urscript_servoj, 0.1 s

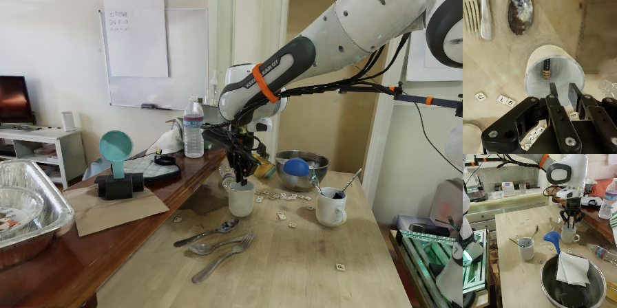R joints -133 -35 116 -114 32 127 93, 583 -139 114, -2 -10 -99, 80 -59 4, 23. Camera 407 605 458, 26 -91 -32, -96 -28 3
servoj([-2.3194, -0.6071, 2.0246, -1.9925, 0.5577, 2.2174, 1.6291])
rq_move(189)

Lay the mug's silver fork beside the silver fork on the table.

servoj([-2.0571, -0.5243, 1.8495, -2.1574, 0.3258, 2.2800, 1.5091])
rq_move(188)
